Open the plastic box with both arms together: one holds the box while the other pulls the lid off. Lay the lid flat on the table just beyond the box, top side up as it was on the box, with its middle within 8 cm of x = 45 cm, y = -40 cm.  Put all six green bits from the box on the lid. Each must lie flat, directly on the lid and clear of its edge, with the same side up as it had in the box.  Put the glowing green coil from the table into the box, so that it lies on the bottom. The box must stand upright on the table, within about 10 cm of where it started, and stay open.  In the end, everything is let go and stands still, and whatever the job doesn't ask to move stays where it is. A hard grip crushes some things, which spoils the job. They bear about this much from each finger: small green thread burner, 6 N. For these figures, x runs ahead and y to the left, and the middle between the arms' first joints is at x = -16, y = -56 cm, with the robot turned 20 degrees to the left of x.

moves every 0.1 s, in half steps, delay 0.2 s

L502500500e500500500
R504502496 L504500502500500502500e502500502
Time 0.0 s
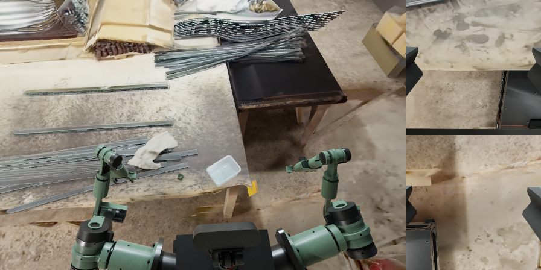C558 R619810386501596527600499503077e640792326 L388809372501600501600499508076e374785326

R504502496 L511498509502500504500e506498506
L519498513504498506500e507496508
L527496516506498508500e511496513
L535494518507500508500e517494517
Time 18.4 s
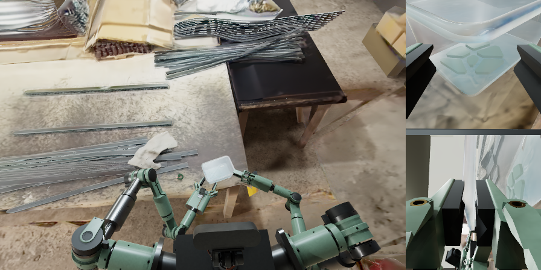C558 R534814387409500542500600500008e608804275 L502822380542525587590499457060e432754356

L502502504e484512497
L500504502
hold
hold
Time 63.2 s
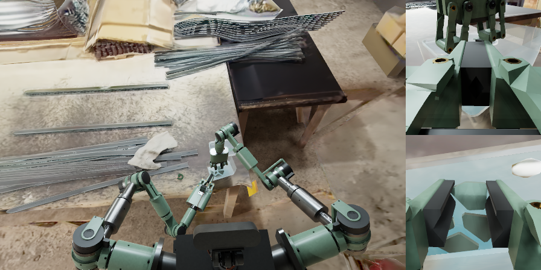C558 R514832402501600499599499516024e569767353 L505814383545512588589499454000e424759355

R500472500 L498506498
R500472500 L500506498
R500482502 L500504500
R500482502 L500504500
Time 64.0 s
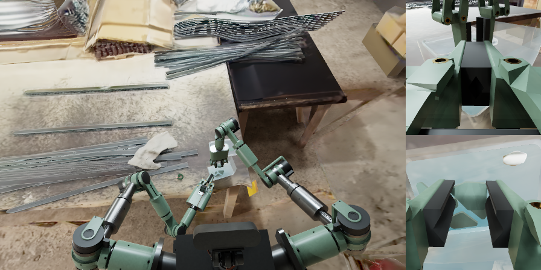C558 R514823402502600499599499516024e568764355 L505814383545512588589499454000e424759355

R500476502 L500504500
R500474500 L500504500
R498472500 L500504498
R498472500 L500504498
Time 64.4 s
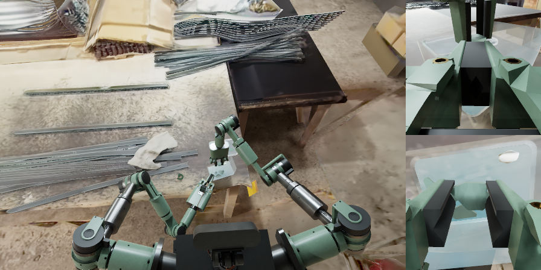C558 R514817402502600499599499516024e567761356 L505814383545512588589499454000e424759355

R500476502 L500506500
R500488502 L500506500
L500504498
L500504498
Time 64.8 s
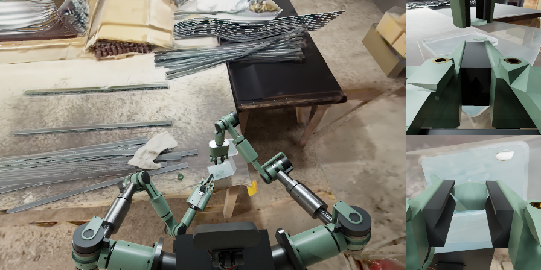C558 R514812402502600499599499516024e566759358 L505814383545512588589499454000e424759355

L498506500
L500504500
L500504498
L500504498
L500504500
L500504498
L500506498
L500504500
L500504500
L500506498
R499504516504494502500e510502505 L500504498
R496510558513482509500e527502516 L500504500
R496512598525470512500e547504525 L498506500
R499510614531464512500e556504529 L500504498
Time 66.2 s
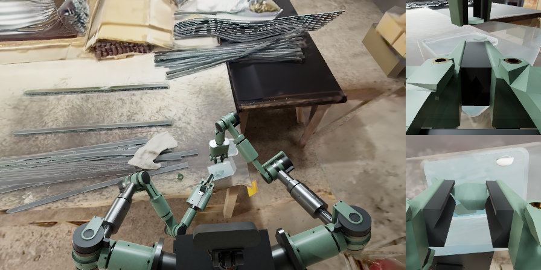C558 R513812406499600502598500520024e568759359 L505814383545512588589499454000e424759355

R502506600527466510500e555502525 L500504498
R502504564520480505500e537500516 L500504498
R503502524508492500500e514500507 L500504498
R502500504 L500504500
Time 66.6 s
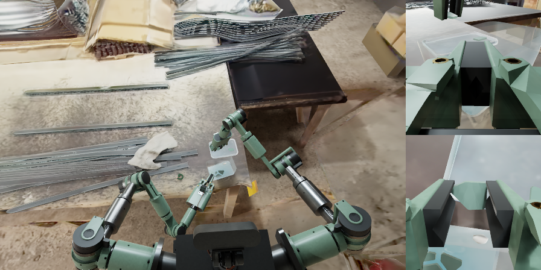C558 R513814427489597521590501543024e578759364 L505814383545512588589499454000e424759355

L500506500
L500506498
L500504498
L498504500
L498504500
L500504498
L500504498
L500504500
L500504500
L500504498
L500506498
L500506500
R500512500
R500524500 L500504498
R500528502 L500504498
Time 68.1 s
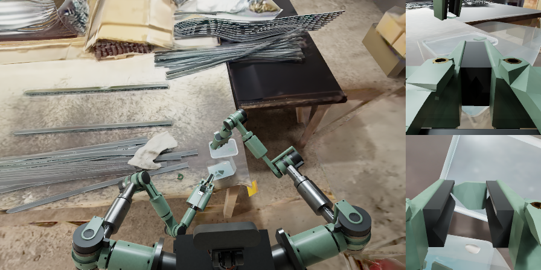C558 R513814428488597522589500546024e579760364 L505814383545512588589499454000e424759355

R500528502500502500500 L500504500
R500524500e491516483 L500504498
R500524498e489516481 L500504498
R500528498 L500506500
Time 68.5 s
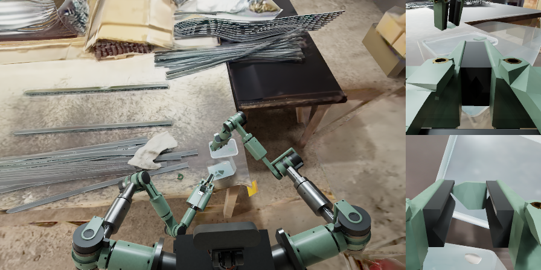C558 R513820429489597523589500545024e579762363 L505814383545512588589499454000e424759355

R500528500 L500506500
R500528500 L500504498
R500522500 L500504498
R500516500 L498504498
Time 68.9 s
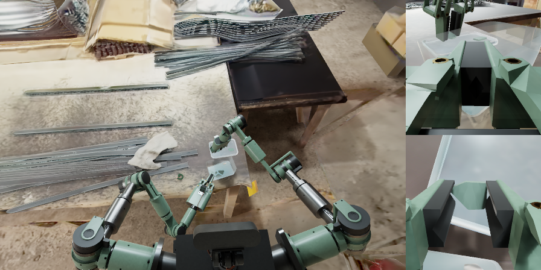C558 R513825429488597523589500545024e578764361 L505814383545512588589499454000e424759355

R500512500 L498506498
R500510500e491508489 L500506500
R500508500e489508487 L500504500
R498504498500502500514 L500504498
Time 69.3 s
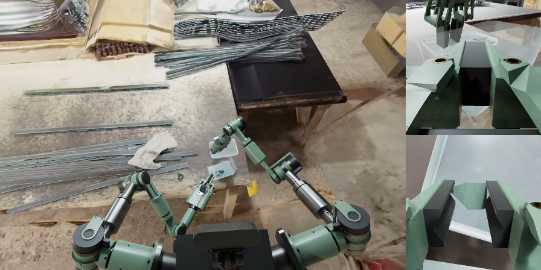C558 R513828429489597523589500545024e578765360 L505814383545512588589499454000e424759355

R500502500500502500510 L500504498
R500500500500500500507 L500504498
L500504498
L500506500
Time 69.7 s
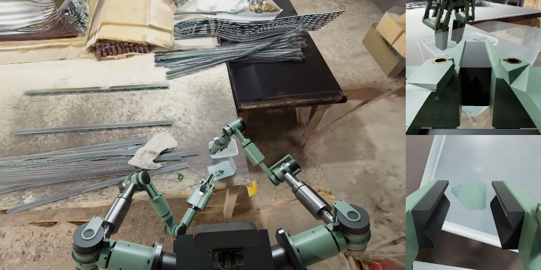C558 R513829429489597523589500545033e577766358 L505814383545512588589499454000e424759355

L500506500
R500490500 L500504498
R500478500 L500504498
R500474498500500500508 L500506498
R500472494500500502508 L500504500
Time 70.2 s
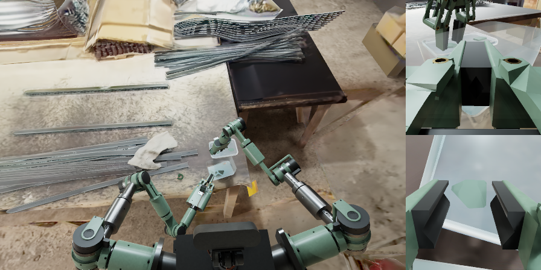C558 R513828428489597522589500545033e577766358 L505814383545512588589499454000e424759355

R502472492500500500507 L500504500
R502474492 L500504498
R500474492 L500506498
R500484496 L500506500
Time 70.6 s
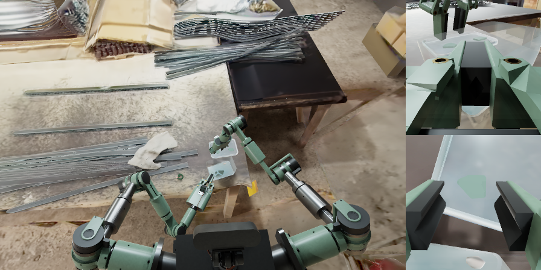C558 R513823427489597522589500545039e577765359 L505814383545512588589499454000e424759355

R500484496500500500509 L500504498
R500476494500500500509e490500495 L500504498
R502472492500500500507e490500495 L498504500
R501474490 L498504500
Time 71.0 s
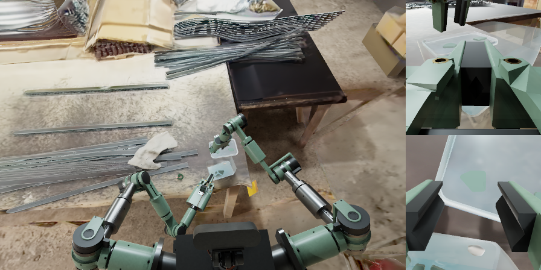C558 R513818426489597522589500545044e577765360 L505814383545512588589499454000e424759355

R500474492 L500504498
R500484496 L500506498
R500494500 L500506498
L500504498
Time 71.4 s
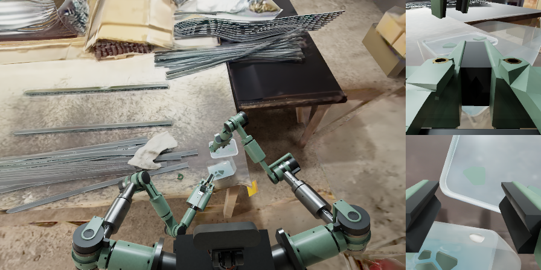C558 R513813424489597522589500545047e575764359 L505814383545512588589499454000e424759355

hold
L500504500
L500504500
L500506498
L500506498
L500504500
L500504500
L500504498
L500504498
L500506498
L500506498
R501502486496506500500e496502498 L498504500
R507506448484518497500e485502491 L498504500
R511506411472530492500e473500486 L500504498
R515500393469536490500e467498484 L500504498
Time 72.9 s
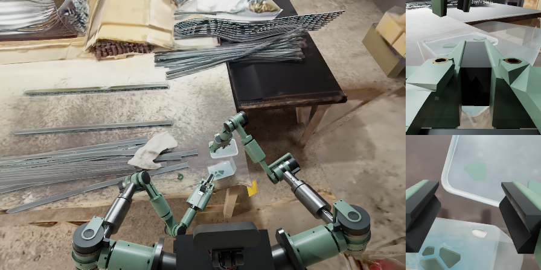C558 R514813421490598519591501540047e574764359 L505814383545512588589499454000e424759355

R514496401473532488500e471498482 L500504500
R508496434483520491500e479498489 L500504500
R504498474494506496500e492500496 L500506498
L500506498
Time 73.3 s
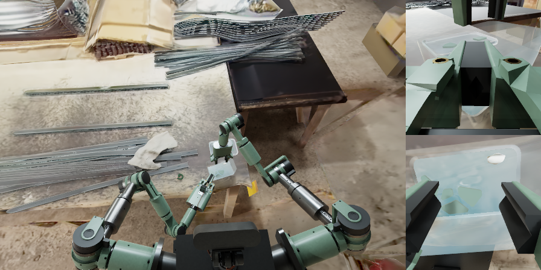C558 R517813401500600501599500517047e569763356 L505814383545512588589499454000e424759355

L500504498
L500504500
L500504500
L500504498
L500506498
L500504500
L498504500
L498506498
L500504498
L500504498
L500504498
L500504500
R500512498500500500495 L500506500
R500524494500500500495 L500504498
R502528492500498500495 L500504498
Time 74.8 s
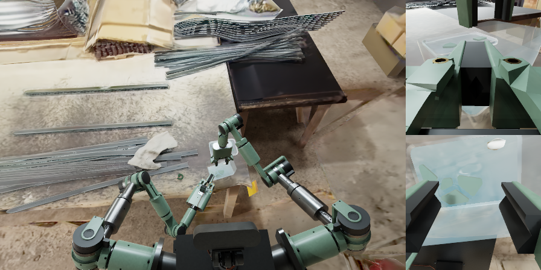C558 R517813399501600499599499515047e568764355 L505814383545512588589499454000e424759355

R502526492500498500490 L500506498
R502522492498500500490 L500504498
R502522492498500500490 L500504500
R500524494500500500490 L500504500
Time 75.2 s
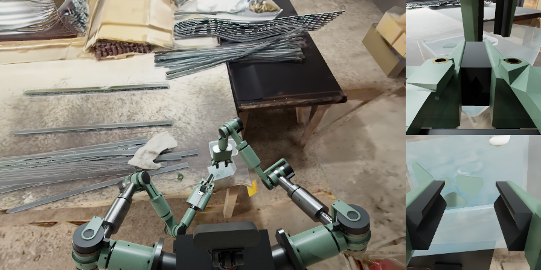C558 R518818398501600499599499516035e569767353 L505814383545512588589499454000e424759355

R500526492500500500490 L500504498
R502528492500498500490 L500506498
R502524494500498500490 L500504500
R502518496500500500495 L498504500
